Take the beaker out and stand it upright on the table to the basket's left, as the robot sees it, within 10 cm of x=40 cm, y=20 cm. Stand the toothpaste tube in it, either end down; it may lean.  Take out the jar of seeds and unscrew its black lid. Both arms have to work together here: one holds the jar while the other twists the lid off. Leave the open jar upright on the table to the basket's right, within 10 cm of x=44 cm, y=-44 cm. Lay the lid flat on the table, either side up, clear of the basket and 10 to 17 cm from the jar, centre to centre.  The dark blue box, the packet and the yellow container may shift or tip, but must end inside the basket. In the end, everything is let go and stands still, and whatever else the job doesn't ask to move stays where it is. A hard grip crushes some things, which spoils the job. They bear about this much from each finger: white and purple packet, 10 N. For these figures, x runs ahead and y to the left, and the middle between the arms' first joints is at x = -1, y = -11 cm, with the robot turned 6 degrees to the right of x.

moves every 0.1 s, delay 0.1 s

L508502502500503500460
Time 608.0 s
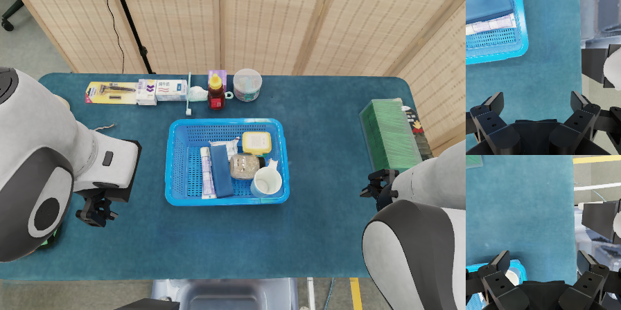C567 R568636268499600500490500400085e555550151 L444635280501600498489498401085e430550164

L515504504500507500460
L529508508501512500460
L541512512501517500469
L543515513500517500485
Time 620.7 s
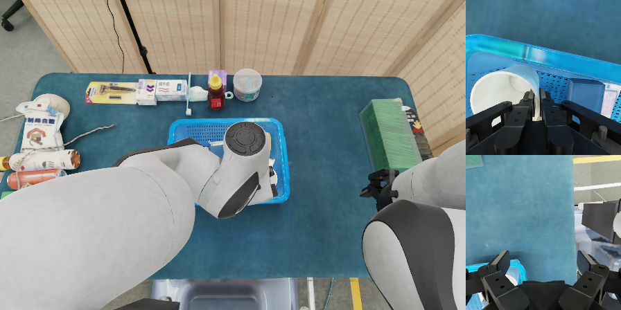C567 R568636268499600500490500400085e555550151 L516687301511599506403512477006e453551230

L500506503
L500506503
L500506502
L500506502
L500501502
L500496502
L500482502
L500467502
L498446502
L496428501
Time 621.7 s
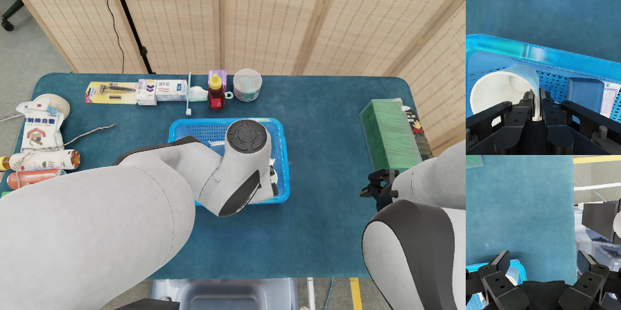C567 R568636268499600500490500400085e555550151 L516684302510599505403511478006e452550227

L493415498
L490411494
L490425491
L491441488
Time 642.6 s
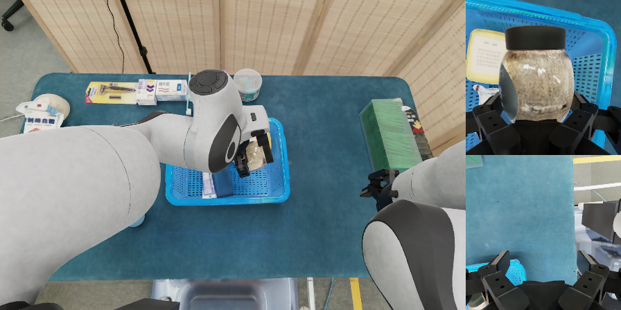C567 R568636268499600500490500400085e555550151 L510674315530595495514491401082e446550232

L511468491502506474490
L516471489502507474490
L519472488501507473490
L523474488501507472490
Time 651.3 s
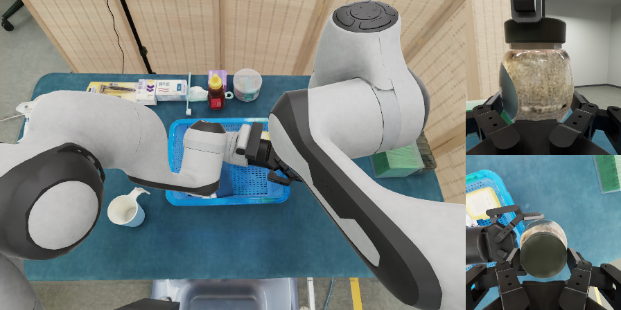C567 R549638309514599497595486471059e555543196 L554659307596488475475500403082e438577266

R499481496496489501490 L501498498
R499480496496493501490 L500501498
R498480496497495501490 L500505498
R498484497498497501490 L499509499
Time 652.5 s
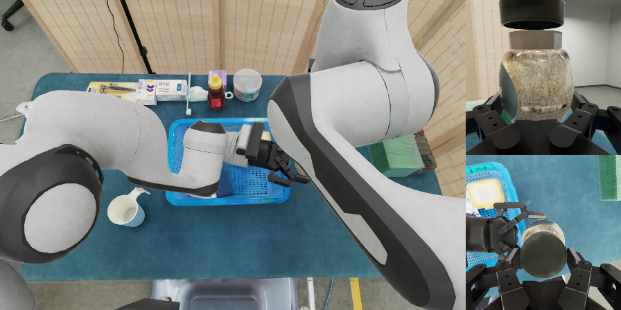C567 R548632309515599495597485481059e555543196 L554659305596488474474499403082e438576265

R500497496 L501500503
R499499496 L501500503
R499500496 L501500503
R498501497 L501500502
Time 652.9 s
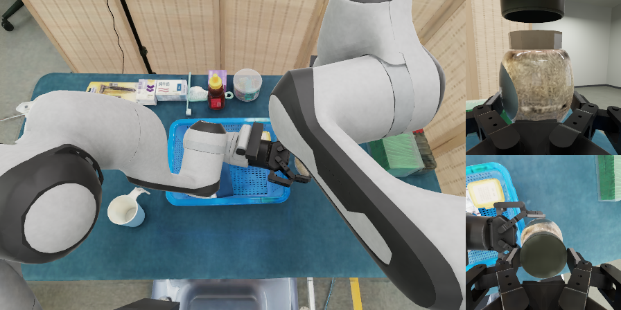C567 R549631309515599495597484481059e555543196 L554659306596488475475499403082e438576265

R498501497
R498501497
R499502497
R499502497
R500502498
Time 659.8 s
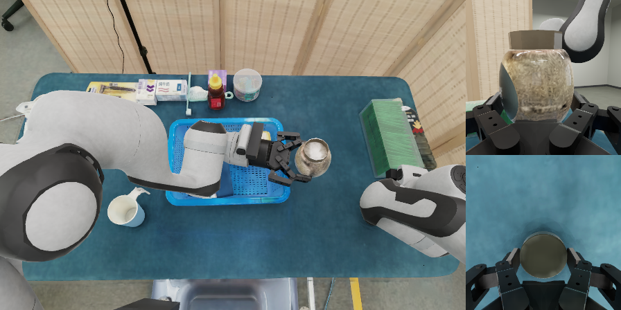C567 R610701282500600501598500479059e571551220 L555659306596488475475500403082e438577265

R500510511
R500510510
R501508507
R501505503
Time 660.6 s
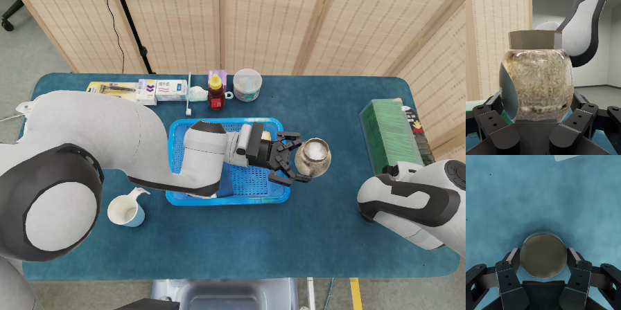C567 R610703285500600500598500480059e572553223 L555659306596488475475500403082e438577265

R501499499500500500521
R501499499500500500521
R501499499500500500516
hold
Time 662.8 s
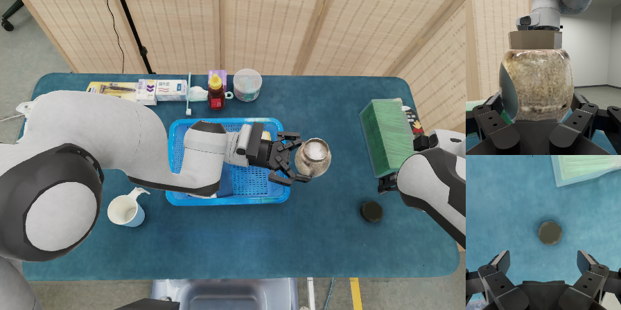C567 R604659288500600501598500481085e564543190 L555659306596488475475500403082e438577265

R481431503497502494500
R477439506497502494500
R473446507496502493500
R469459509496502493500
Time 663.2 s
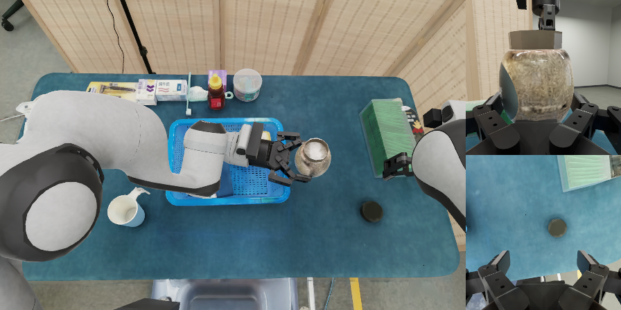C567 R595639291501600500598499482085e560542182 L555659306596488475475500403082e438577265

R468468510496502493500
R474478508497502493500
R474485508497502494500
R472490509497503494500
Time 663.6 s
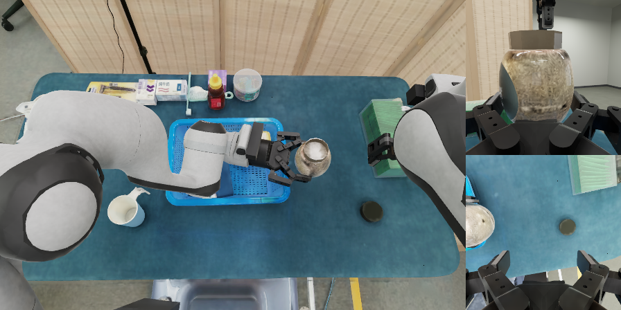C567 R583631295504600499598496483085e559542180 L555659306596488475475500403082e438577265

R470492510497503494500
R467495513496503494500
R465498516496503494500
R464501519496503494500
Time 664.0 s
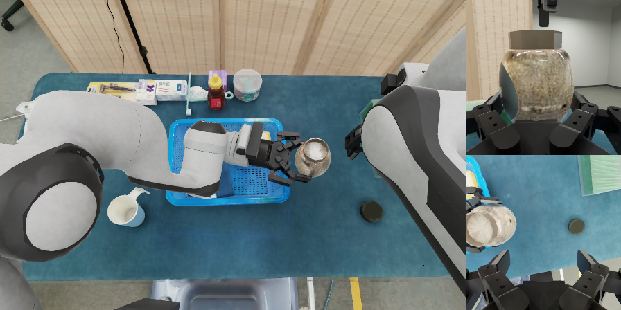C567 R570628298506600498598494482085e557542182 L555659306596488475475500403082e438577265

R476503517496503495500
R476506518496503495500
R475507518497503495500
R471507519497503495500
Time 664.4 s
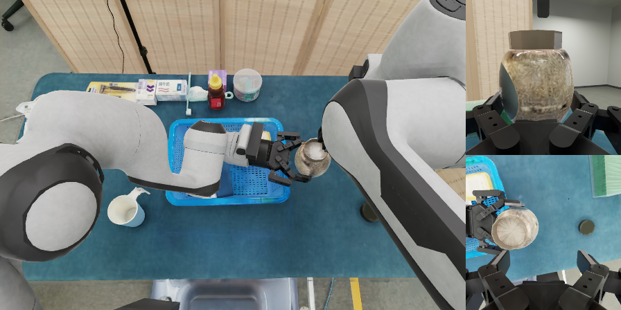C567 R559629302507600497598492482085e557542186 L555659306596488475475500403082e438577265

R472512518497503495500
R477516516497503495500
R488517513497503495500
R498519511498503495500
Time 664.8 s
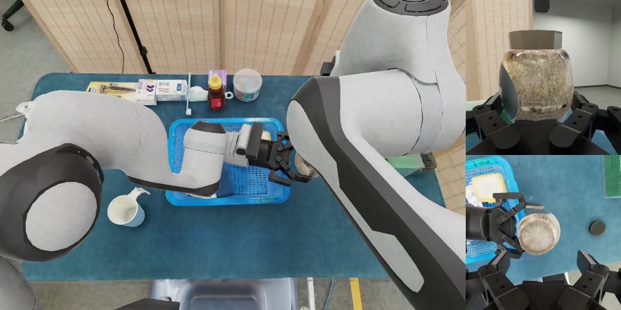C567 R549632305508600495598491483085e556542191 L555659306596488475475500403082e438577265

R504518510499503495500
R507517509500503495500
R507516508501502495500
R507515507501502495500
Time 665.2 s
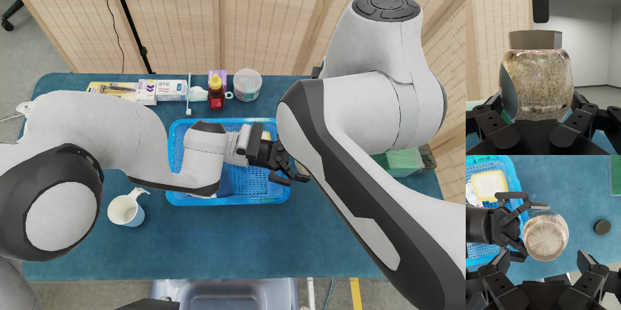C567 R548636306508599493598491482085e556543194 L555659306596488475475500403082e438577265

R507515506501502495500
R508515504501502495500
R508516504501502495500
R508514503501502495500
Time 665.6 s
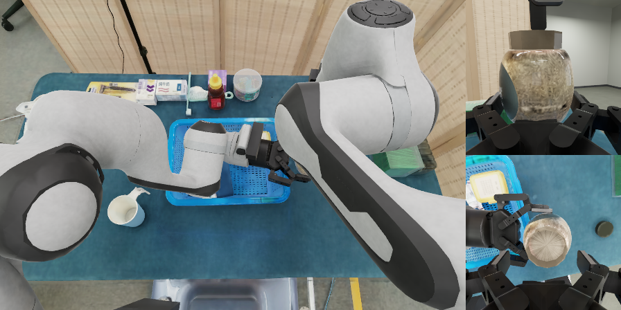C567 R548639307508599493598491482085e556543196 L555659306596488475475500403082e438577265

R508511503501502495500
R508508503501502495500
R508506504501502495500
R508506504501502495500
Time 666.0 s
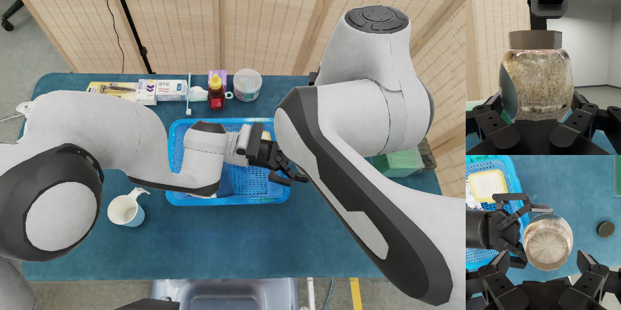C567 R548640307509599494598490482085e556543197 L555659306596488475475500403082e438577265

R506506503501501496500
R504505502
R502503501
hold
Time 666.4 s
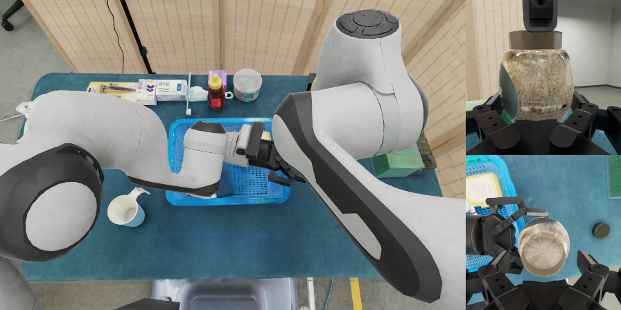C567 R550642308512599494597487481085e556543197 L555659306596488475475500403082e438577265

R502499500
R502498500
R501498500
hold
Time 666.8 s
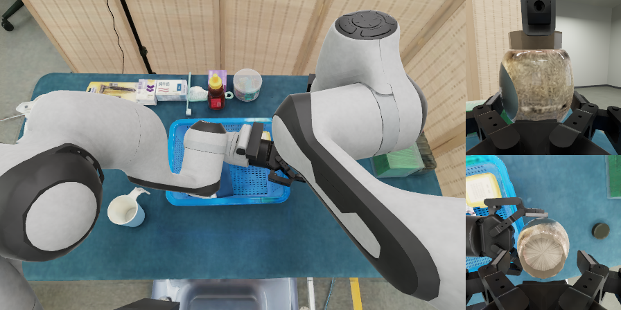C567 R550642308512599494597487480085e556543198 L555659306596488475475500403082e438577265

hold
hold
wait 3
R500498500500500500460
R500498500500500500460
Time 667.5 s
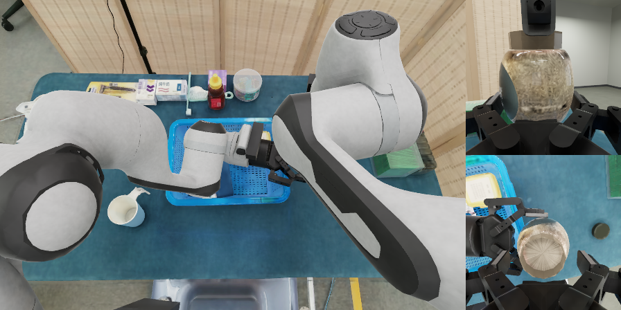C567 R550642308512599494597487481084e556543198 L555659306596488475475500403082e438577265

R500498500500500500460
R500498500500500500460
R501499499500500500460
R501499499500500500460
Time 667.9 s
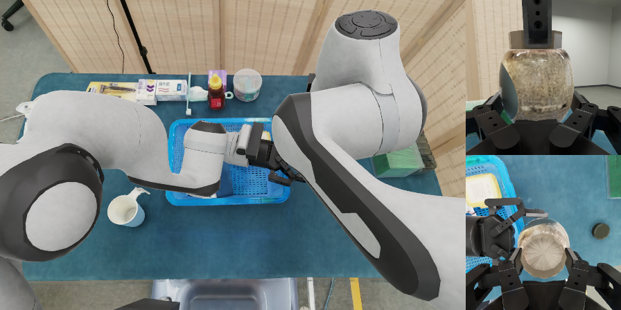C567 R550642308512599494597487481054e556543198 L555659306596488475475500403082e438577265

R501499499500500500460
hold
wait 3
L500499500500501499514
hold
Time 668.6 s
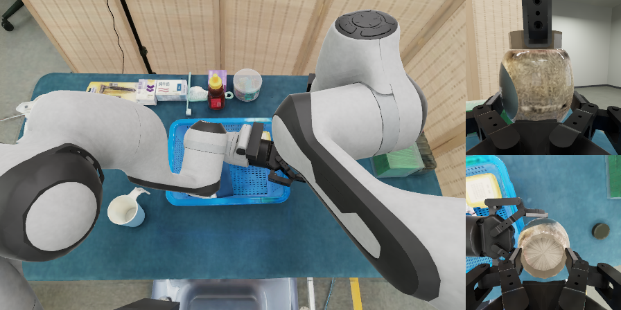C567 R550642308512599494597487481054e556543198 L555659306596488475475500403082e438577265

hold
hold
hold
hold
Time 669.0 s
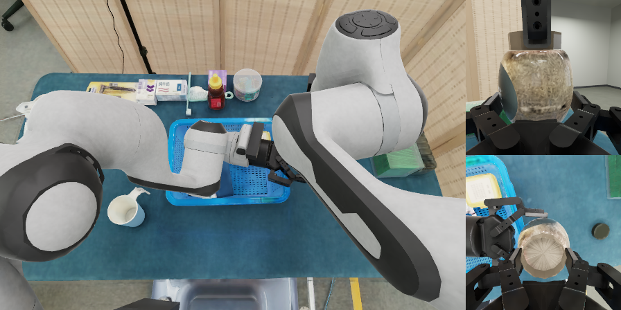C567 R550642308512599494597487481054e556543197 L555658306596488475475500403085e438577265

hold
hold
hold
hold
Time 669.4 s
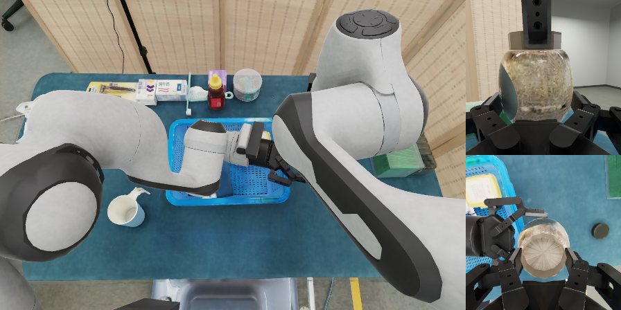C567 R550642308512599494597487481054e556543197 L555658306596488474474500403085e438577265

hold
R503500499 L495502502
R505500498 L490502503
R507500498 L480502506
R509500498 L471501509500499501500
R513499497 L467500510497498506500
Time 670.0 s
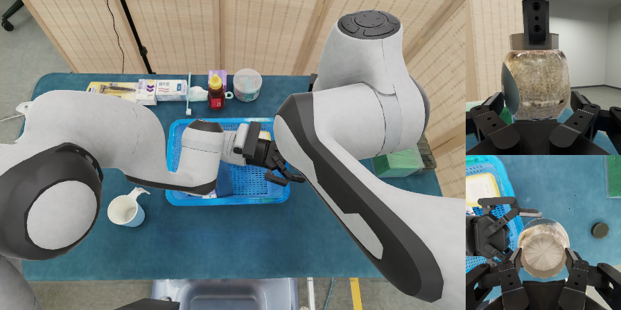C567 R551642308512599494597487480054e556543197 L551659307595487473473500404085e436576265

R516499496 L467499509493497511500
R518499494 L471498504490497517500
R520499494 L474497498488498522500
R522500494 L476498495487497526500
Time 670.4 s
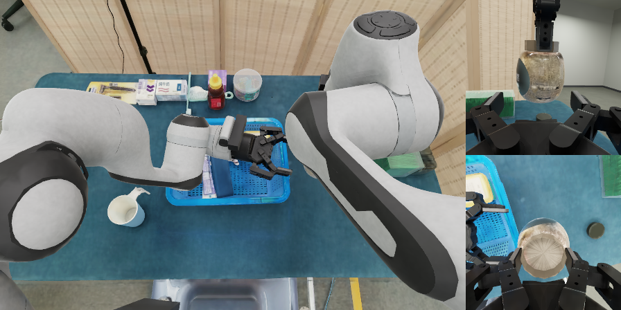C567 R557642307512599493597487480054e557543196 L542659311597494475474488404085e434572262

R523500495501499501490 L477500495487497528500
R525501496 L476501495487496528500
R527502497502499502490 L476503496487496528500
R526504498503499502490 L476504496487496528500
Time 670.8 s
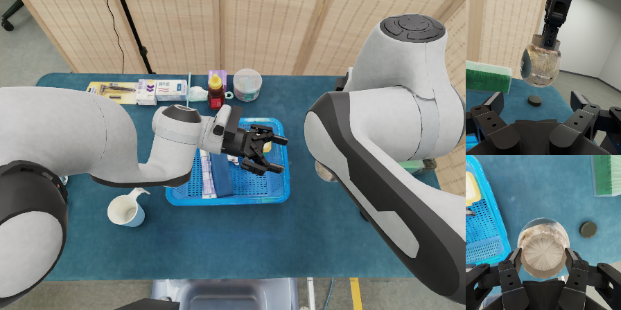C567 R565642305511599493597488480054e558543195 L535658311596514474480468408085e435563254

R524506499503499502490 L476505497487496528500
R520509499503499502490 L477505497487496528500
R518512500503499503490 L477505498488495527500
R515514501503499503490 L478505499488495527500
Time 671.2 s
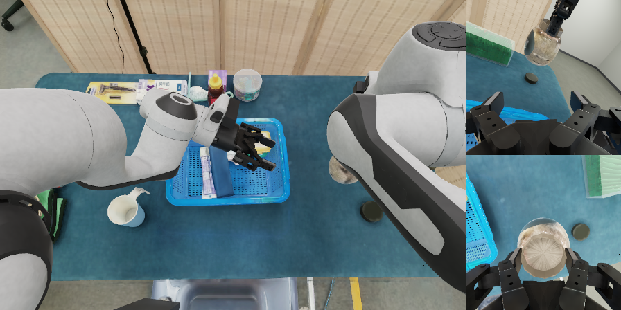C567 R573644304510599494597489480054e559543194 L528658310589534470491450414085e437558246

R514516501503500503490 L478504499488495527500
R509518502503500504490 L478504499488495526500
R504520503503500504490 L479502502488495526500
R501522504503500504490 L480502504488496525500
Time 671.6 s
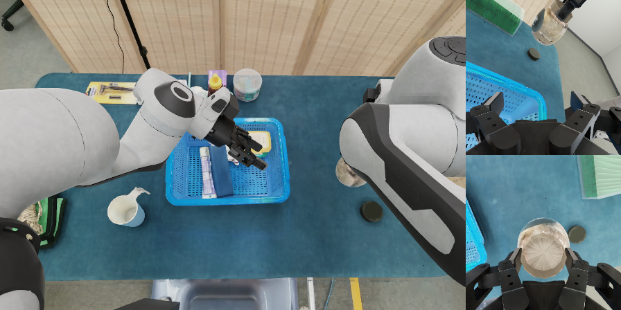C567 R579648303509599495597490480054e560543194 L521659309578552465508437423085e438554242

R499523505503500505490 L481501505488496525500
R497526506502500505490 L482500504488496523500
R497528508502500506490 L483499503487496523500
R497530509502500506490 L481500502489494521460
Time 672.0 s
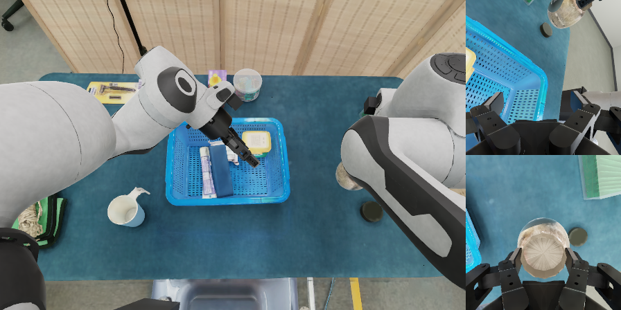C567 R580653302508600497598492480054e560543195 L513660310563566459527431433085e439554240

R497532510502500506490 L480501502491491520460
R497533509502501505490 L477503502496486518460
R496533509502501505490 L474503500500483517460
R495534509502501505490 L470504498503480518460
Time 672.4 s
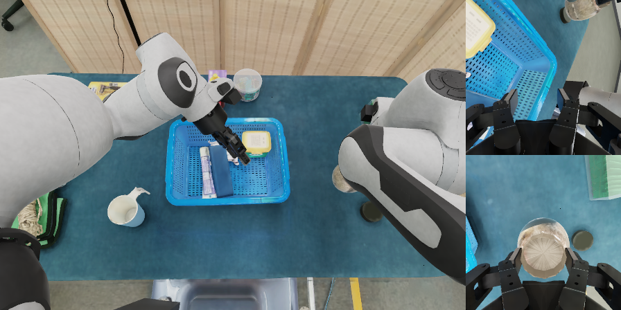C567 R580660302505600498598495481054e561543198 L506662311553574458548433443041e440553239

R495534509502501505490 L468506495505478518463
R496533509501501505490 L468507492506478519478
R497533508501501504490 L467508491507478519493
R497532509501501504490 L469510491507478519500
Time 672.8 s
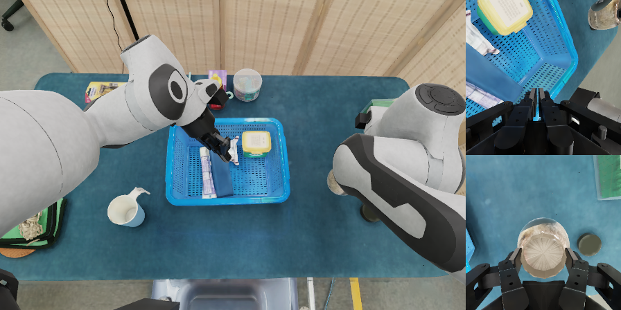C567 R580668302503600498598497481054e561544202 L496664311546584470570445455004e440549231

R497532509501501504490 L471511491507477518500
R496531508501501503490 L474514492507477518500
R497530508501501503490 L476516492507478518496
R497528508502501503490 L480519492507478518514
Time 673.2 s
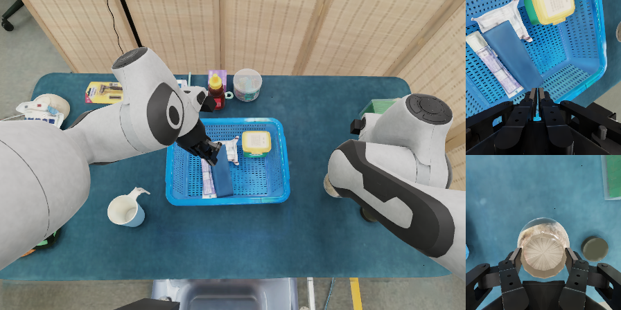C567 R580675302502600498598497481054e562545207 L487668310533593482588463471003e440546224

R497526508502501503490 L484521492507478517500
R497523508501501503490 L488524492506478517500
R497521507501501503490 L492524492506480516489
R497517507501502503490 L496518494506485511486
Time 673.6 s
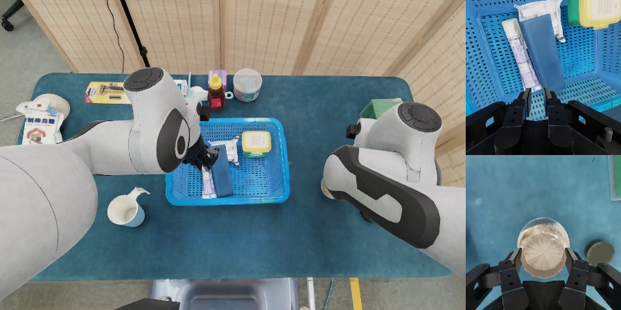C567 R580680302502600498598498481054e562546211 L481675308517598491598482490016e441546222

R497514508501502502490 L501516496505488509488
R497512508501501502490 L502516497505489507500
R497510508502501502490 L504516498505490506500
R497510508502501502490 L506516499504492505500
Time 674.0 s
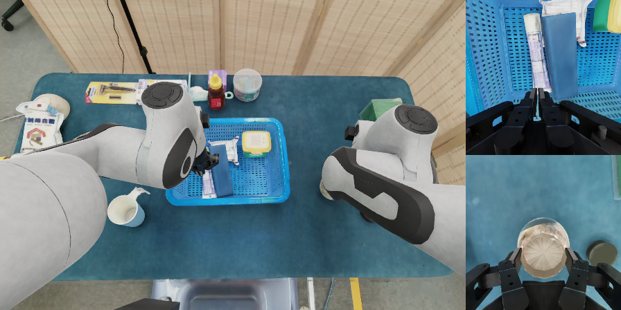C567 R580682302502600498598498481054e563547212 L480678307507600495600493502004e442546222

R497510507502501502490 L507517499504493504496
R497510506 L507514500503495502514
R497510506 L508514500503495501500
R497511506 L507514500503495502500
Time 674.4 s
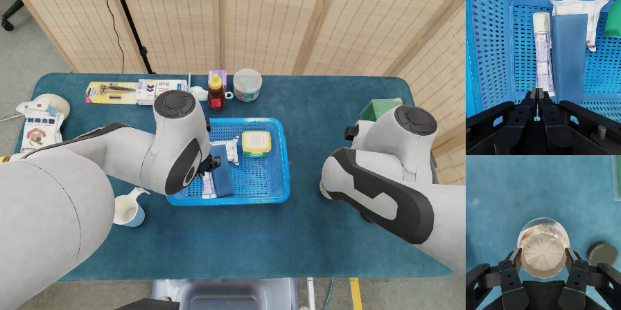C567 R580682302502600499598498481054e563547213 L479681306503600497600498508015e442546223

R497511506 L507514500503495503489
R498508505 L508512500503496501486
R498504504 L508510500503498499488
R498500504 L508507501502499498500
